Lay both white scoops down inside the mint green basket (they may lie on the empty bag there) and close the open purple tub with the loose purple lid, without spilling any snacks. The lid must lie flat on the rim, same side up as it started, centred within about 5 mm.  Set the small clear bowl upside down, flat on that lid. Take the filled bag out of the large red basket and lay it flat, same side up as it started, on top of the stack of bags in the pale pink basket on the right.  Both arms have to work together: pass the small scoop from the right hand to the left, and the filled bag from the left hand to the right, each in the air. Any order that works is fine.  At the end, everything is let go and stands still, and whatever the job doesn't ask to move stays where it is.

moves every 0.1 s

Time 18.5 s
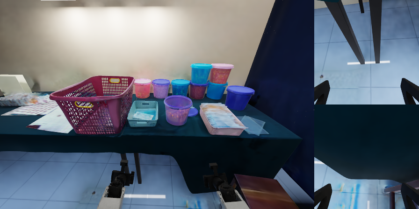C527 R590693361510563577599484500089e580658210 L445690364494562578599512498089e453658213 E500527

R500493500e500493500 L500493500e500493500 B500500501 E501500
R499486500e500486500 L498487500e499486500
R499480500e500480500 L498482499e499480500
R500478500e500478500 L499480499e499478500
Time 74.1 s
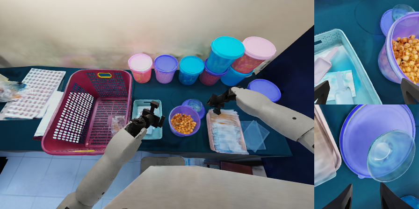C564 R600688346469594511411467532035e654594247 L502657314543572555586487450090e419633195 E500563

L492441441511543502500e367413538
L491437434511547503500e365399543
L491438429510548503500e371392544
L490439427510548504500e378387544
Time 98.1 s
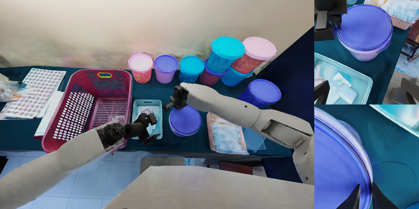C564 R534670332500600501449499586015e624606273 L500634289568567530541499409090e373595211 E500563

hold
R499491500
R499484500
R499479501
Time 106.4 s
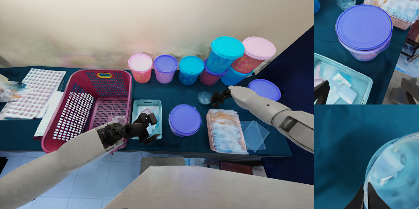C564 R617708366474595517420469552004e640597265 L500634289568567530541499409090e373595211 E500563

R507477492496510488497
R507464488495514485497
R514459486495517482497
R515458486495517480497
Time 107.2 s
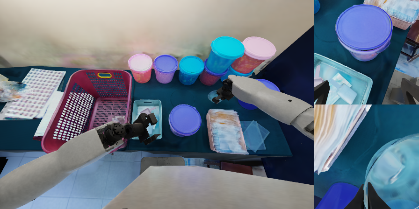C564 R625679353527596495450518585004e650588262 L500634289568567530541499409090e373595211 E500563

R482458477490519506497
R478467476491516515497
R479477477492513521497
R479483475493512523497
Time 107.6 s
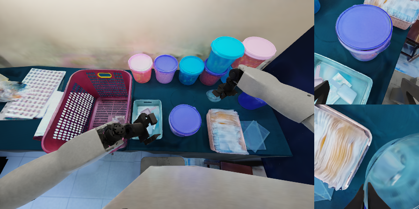C564 R613665346499598481465518592004e653584259 L500634289568567530541499409090e373595211 E500563

R478487472492511522497
R475488471491510523497
R474487473492511523497
R474485474492511523497
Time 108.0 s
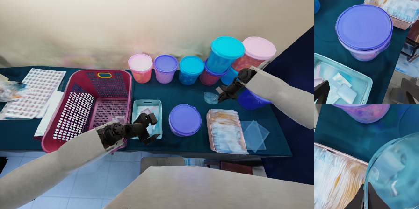C564 R602659336463589473474518595004e657584252 L500634289568567530541499409090e373595211 E500563

R475485472491510523497
R477486473492511523497
R476487474492511523497
R475486472491510523497
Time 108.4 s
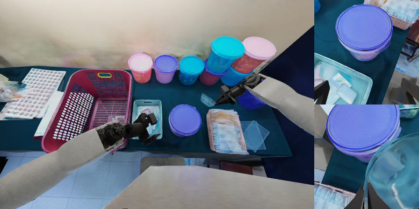C564 R591651328430567473483520596004e661583244 L500634289568567530541499409090e373595211 E500563

R474486472491510523497
R473486472492510524497
R475486473492510523497
R475487472491510523497
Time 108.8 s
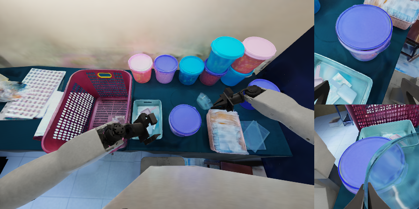C564 R579644319408535481490525596004e663584235 L500634289568567530541499409090e373595211 E500563

R474485473491510524497
R473486474490510523497
R473487475489510523497
R474490481486509521497
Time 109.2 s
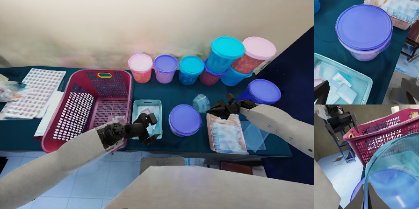C564 R569637311400501494494536593004e663587227 L500634289568567530541499409090e373595211 E500563

R476493486482508519497
R476496494478507516497
R476498498476505514497
R479500501476505513497
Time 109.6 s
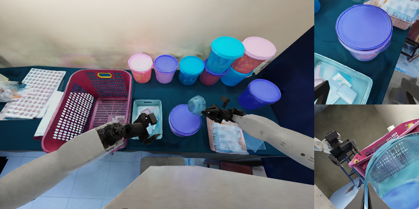C564 R561636311402480508494561579004e661592224 L500634289568567530541499409090e373595211 E500563

R479500502476505513497
R480500501476504513497
R479500500475504513497e487520488
R479500501475504513497e487519486
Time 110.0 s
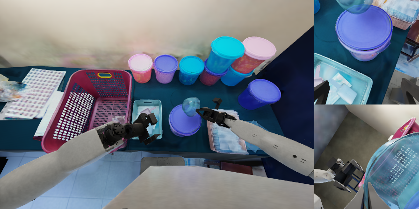C564 R554636314408469525487583554004e657599221 L500634289568567530541499409090e373595211 E500563

R479501499475504514497
R479502499476504514497
R479499501476504513497
R483509500482503510497
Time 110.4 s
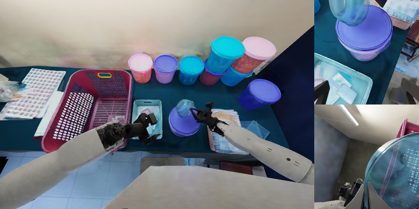C564 R547637315416466543474593525004e653605218 L500634289568567530541499409090e373595211 E500563

R488518498488502508497
R494520499493501505497
R496516497497500502497
R499508498e492508494
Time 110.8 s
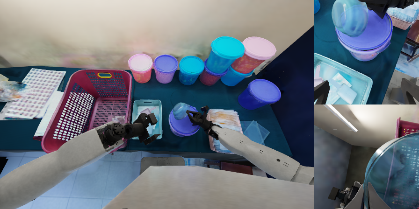C564 R544644315419465547470594517004e648610216 L500634289568567530541499409090e373595211 E500563

R500503499e494506494
R500501498
R498501496
R499500497
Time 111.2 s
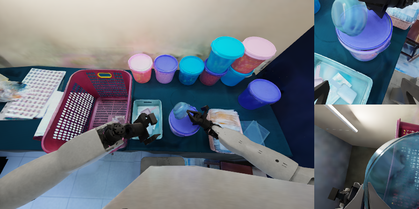C564 R545645316419465547470594518004e647611215 L500634289568567530541499409090e373595211 E500563

R499499498
R499499498
R499499499
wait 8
R505498497499499497515
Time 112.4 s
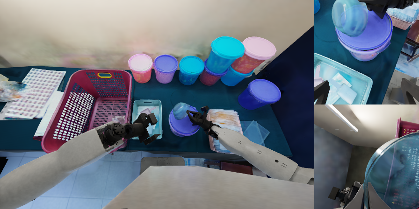C564 R544645315419465547469594517005e648610215 L500634289568567530541499409090e373595211 E500563

R509498494497499495515
R512499492495500491526
R515503493493500487516
R514502494492500485523
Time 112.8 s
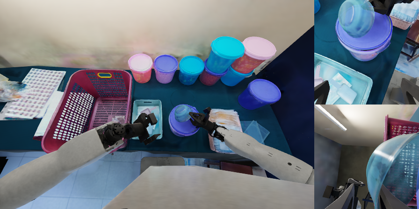C564 R547647312414480548482598509034e654603213 L500634289568567530541499409090e373595211 E500563

R513502496491501483516
R511503496491501483523e518473493
R510504495491500483515e515476493
R507507494490500484522
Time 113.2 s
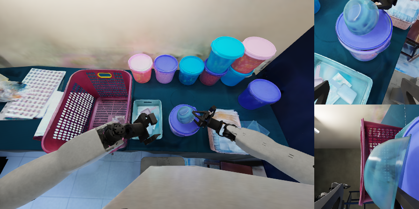C564 R552649311414509550508600496062e661593212 L500634289568567530541499409090e373595211 E500563

R504509493490499484515
R503508498491500484523
R501507501492500484516
R500508504492500484511e499501502
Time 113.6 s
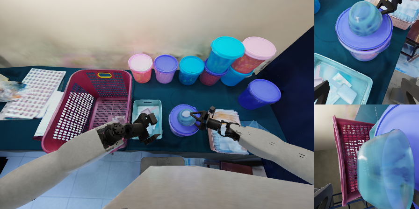C564 R552655309419536546531593482087e664589213 L500634289568567530541499409090e373595211 E500563

R499510504492500484500e495508501
R497511502492501486500
R493512498492500488500
R495504500496500494500
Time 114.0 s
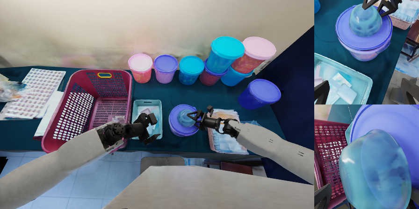C564 R552660309428556540549583473089e662592214 L500634289568567530541499409090e373595211 E500563

R498496504
R500497502
R501499501
R502499501
R502499501
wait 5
R503499498
R507498496
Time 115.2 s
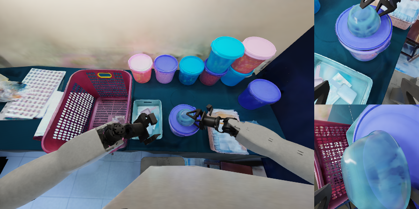C564 R551659310428556541549583472089e662592214 L500634289568567530541499409090e373595211 E500563

R510499494
R512500494e504492490
R514493492e507487488
R515489487
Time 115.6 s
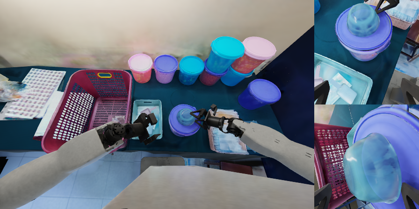C564 R556657309428556542548583473089e664587212 L500634289568567530541499409090e373595211 E500563

R517485482
R521481486
R514486493
R506496496e503491497
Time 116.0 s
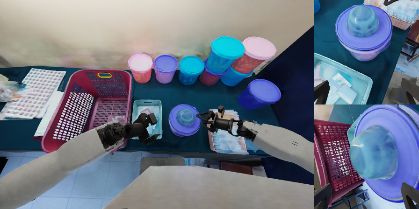C564 R563651305428557541550582473089e670575211 L500634289568567530541499409090e373595211 E500563

R499499498e498503496
R497503495
R498502496
hold
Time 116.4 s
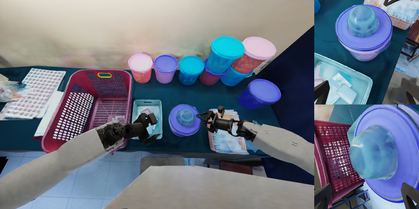C564 R562652304428556541549583472089e670576210 L500634289568567530541499409090e373595211 E500563

hold
hold
hold
R487484502499500507471 L490494503500506504500
R474469504497500514471 L481489507501513509500
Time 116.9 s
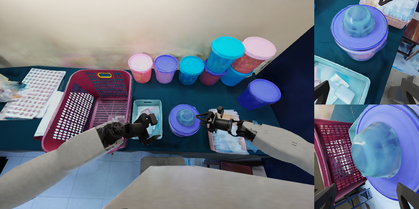C564 R560650304425554539545584470068e669578210 L499633288569568524535498406090e372594213 E500563

R458457505501502521483 L468483516503518515500
R450452506506504524500e479542484 L462479521504521517500
R452464499512507522500e470553470 L458477518503525518500e483454537
R453475491516511520500e461558459 L452474520503528521500e485454536
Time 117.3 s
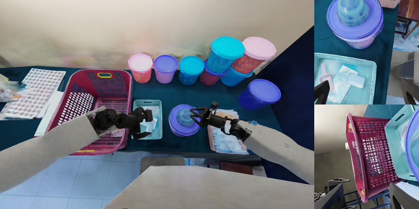C564 R544633307417527548519596479059e662591205 L490629291562578512514504401090e367583223 E500563

R459486486516512517500e459553457 L439474524506531523500e483448529
R465488487517513514500e458548458 L427473526508535524500e483445522
R474490490515511511500e464537467 L409477528511538524500e479434507
R481494492511509508500e472526475 L395482529515538524500e477425493
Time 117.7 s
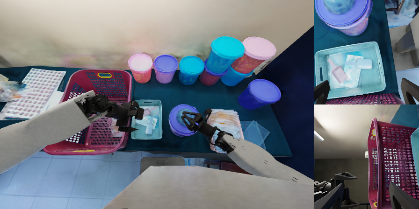C564 R532630303422503562502600498059e651605194 L475625296551586501480513403090e363571227 E500563

R491499496503504504500 L393489527516533520500e478422479
L417494517511523514500e484439479
R504498504 L423500510510521510500e487441475
R502498502 L448500507507512506500e493459482
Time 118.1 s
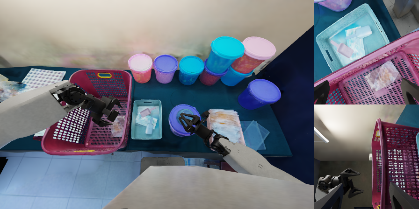C564 R530630302423500563500600499059e647608191 L448625300538593500451520415090e357551222 E500563

L446498511510513504500e494457481
L462495511508510502500
L448503506508513503500e498461484
L433509504509517504500
